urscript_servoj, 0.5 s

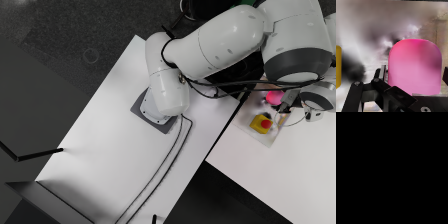R joints -44 37 -17 -114 25 131 10, 456 278 6, -27 0 -96, 1 100 0, 88. Camera 89 -130 954, -4 6 -100, 83 56 0
servoj([-0.7718, 0.6372, -0.3035, -1.9906, 0.4402, 2.2935, 0.1824])
rq_move(0)

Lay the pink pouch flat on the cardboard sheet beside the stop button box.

servoj([-0.7709, 0.6331, -0.3039, -2.0006, 0.4412, 2.2996, 0.1815])
